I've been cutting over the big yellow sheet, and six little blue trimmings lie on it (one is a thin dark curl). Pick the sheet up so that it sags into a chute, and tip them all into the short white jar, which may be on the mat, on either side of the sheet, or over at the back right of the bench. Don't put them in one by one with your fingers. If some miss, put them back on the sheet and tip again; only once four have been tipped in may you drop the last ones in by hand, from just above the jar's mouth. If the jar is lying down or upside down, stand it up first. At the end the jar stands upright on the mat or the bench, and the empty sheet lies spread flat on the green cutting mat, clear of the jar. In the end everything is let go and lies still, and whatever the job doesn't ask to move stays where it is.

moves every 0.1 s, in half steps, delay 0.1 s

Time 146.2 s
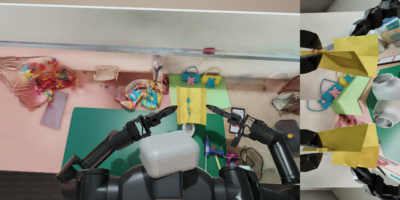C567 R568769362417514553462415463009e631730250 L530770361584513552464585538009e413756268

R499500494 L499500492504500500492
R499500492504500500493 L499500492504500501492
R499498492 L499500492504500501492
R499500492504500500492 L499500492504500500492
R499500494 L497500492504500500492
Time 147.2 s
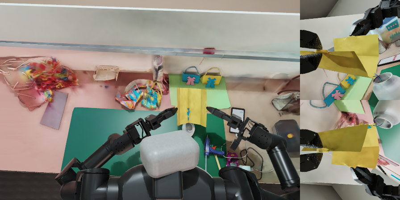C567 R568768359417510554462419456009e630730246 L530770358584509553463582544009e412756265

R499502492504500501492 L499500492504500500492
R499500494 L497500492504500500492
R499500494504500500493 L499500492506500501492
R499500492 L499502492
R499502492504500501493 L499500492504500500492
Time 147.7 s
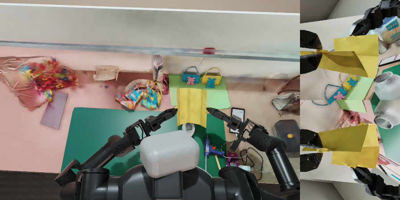C567 R568768358417508554462420453009e629731244 L530770356584507554463580547009e412756264

R499500492 L499500492
R499502492502500500492 L499502492504500500492
R499500492504500500492 L499500490506500501492
R499500492504500500493 L497502490
R499502490506500501492 L499500488506500499492
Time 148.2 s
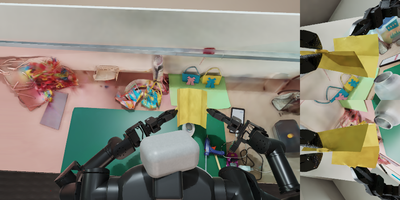C567 R568768356416505555462423449009e628732242 L530769355584504554463578551009e411756262

R499500488508500501492 L499500488508500499492
R498504486506500501492 L498504486508500501492
R498502486508500499493 L499504488508500501492
R499502490 L499504492
R498502496 L498504496
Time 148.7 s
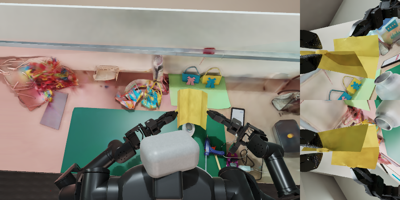C567 R568768353417502555462426445009e628732240 L530769352584501554464575556009e411756260

hold
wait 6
R490492497492498503493 L487490494494498501492
R479482495488494503493 L474480489490494499492
R455476492479490497493 L453476478480486502492
R436480490469486492493 L436480468468480504492
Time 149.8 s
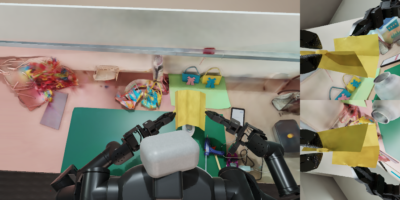C567 R563766353415507552464420452009e629730243 L524767350581507558460579546009e405752256

R411488485466482484492 L416488454461474509492
R397502483463482474492 L403500448457470513492
R378522477466478468492 L396520438456466516492
R370536476469474462492 L389536435454464520492
R362554473476470457493 L387558431452466522492
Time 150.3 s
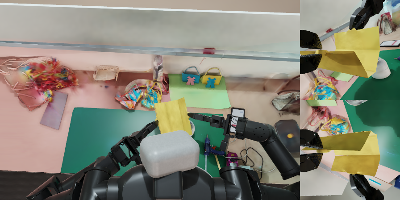C567 R536772348416544530448418474009e630728261 L498771337558543569442582498009e391736243

R356560480484468456492 L383570436457466526492
R357572481499468458493 L385588436464468531492
R363582481511468460493 L389594437470470534492
R392586487517472462493 L387596431472474536492
R417580496522474463492 L382592426474476537492
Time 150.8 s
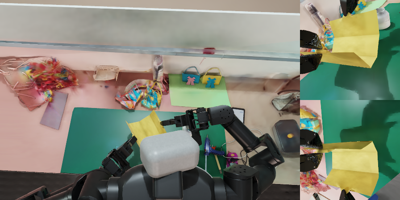C567 R504793343435575512428445458009e609742289 L468792321521575563429556457009e386724235

R447582511524480463493 L390590427474482537492
R464582517524482465493 L403590429472484536492
R490580519522490469493 L429586448474490533492
R506576517523494471493 L455584463475494529492
R512572513519498473493 L476574483481496525492
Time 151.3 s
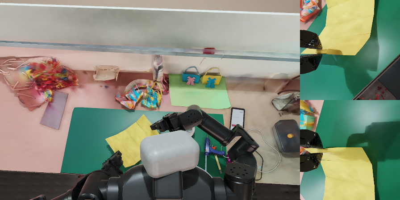C567 R498814348460588523422480440009e593747298 L446814306488588545422520440009e389727231

R507568505515500478493 L487568490483498522492
R506558501512500482493 L496558497486500516492
R504550498510500487493 L500550500489500511492
R500534498507500493493 L502534500495498507492
R499524494 L504522501
